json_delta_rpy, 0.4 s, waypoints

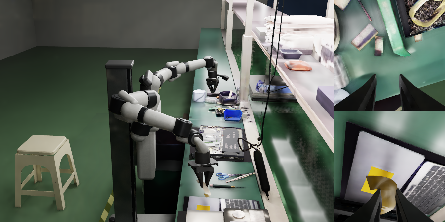R 285 -528 89, 8 -18 -98, 96 27 2, 18. L 437 584 126, 6 -12 -99, -38 -92 8, 28. Base. Camera 156 -1741 832, -1 94 -34, 100 1 0

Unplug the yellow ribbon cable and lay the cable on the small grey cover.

{"right": {"position": {"x": -10.2, "y": -43.4, "z": -8.4}, "rotation": {"roll": -7.8, "pitch": -1.4, "yaw": 1.4}, "grip": 0.14}, "left": {"position": {"x": 2.7, "y": 15.8, "z": -40.9}, "rotation": {"roll": 2.1, "pitch": 2.2, "yaw": 1.6}}}
